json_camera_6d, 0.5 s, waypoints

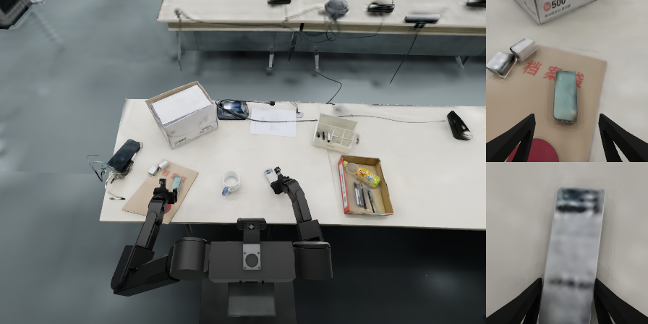R 185 126 1459, -35 1 94, 86 -39 33, 49. L -378 140 1332, 7 -38 92, 100 8 -5, 64. Camera 1358, 0 -49 -87
{"right": {"position": [0.185, 0.126, 1.459], "rotation": [-0.364, -0.923, -0.128, 0.863, -0.386, 0.327], "gripper": 0.049}, "left": {"position": [-0.378, 0.140, 1.332], "rotation": [0.052, -0.922, -0.383, 0.996, 0.075, -0.046], "gripper": 0.064}}

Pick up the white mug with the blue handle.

{"right": {"position": [0.184, 0.126, 1.460], "rotation": [-0.357, -0.925, -0.128, 0.866, -0.380, 0.325], "gripper": 0.075}, "left": {"position": [-0.379, 0.140, 1.332], "rotation": [0.049, -0.921, -0.387, 0.996, 0.073, -0.047], "gripper": 0.065}}
